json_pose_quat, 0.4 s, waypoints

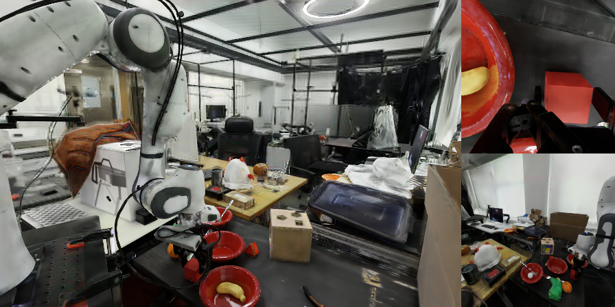R 434 24 40, -1 1 -100, -51 86 1, 64. Camera 164 -563 564, 57 80 -21, 82 -58 1
{"arm": {"position": [0.434, 0.024, 0.040], "rotation": [0.002, 0.263, -0.965, -0.003], "gripper": 0.064}}

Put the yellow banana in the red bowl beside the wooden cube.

{"arm": {"position": [0.428, 0.021, 0.080], "rotation": [0.003, 0.255, -0.967, -0.004]}}
